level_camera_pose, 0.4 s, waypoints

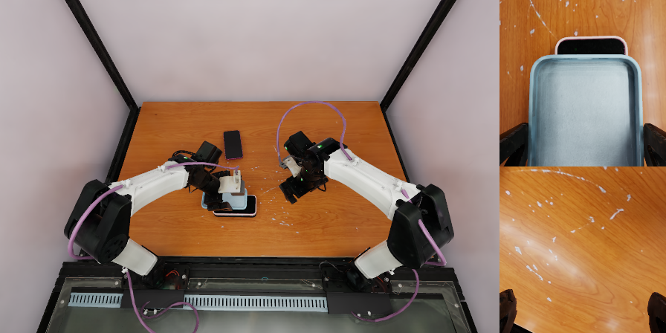R 148 738 362, -7 99 10, 84 1 54, 87. L -81 778 359, 48 88 1, -3 3 -100, 75. Camera 857, -1 85 52, 100 2 0
R537685341493599510584501554087 L480695340548588501497503400075

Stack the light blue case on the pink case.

R537685341493599510584501554089 L480697339548588497497498400064
